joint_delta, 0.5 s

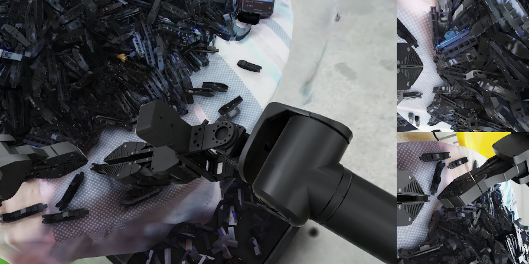R joints -51 -14 63 -83 -32 37 31, 483 208 35, 11 81 -58, 99 -14 0, 10. L joints -6 45 5 -101 144 41 63, 493 268 48, 44 -49 -75, 50 -55 66, 0. Camera 225 63 650, 47 -1 -89, -1 -100 0

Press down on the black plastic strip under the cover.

R480490523500466488482490 L496506505500511503504500
